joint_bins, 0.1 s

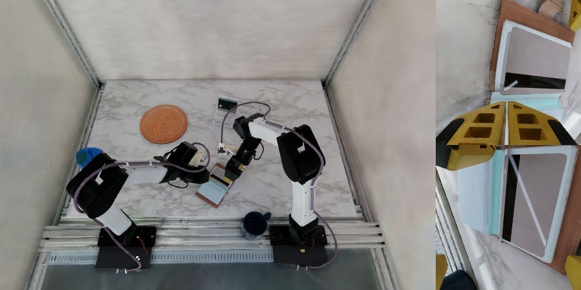R joints 29 115 77 -68 -36 -39, 221 -74 50, -47 42 -77, 71 -35 -62, 92. L joints -41 93 39 -3 21 -31, 219 24 25, 13 -61 -78, -33 -77 55, 0. Camera -173 -10 954, 51 -1 -86, -1 -100 1

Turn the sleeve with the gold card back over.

128 128 128 128 128 128 255 128 130 127 131 128 128 0
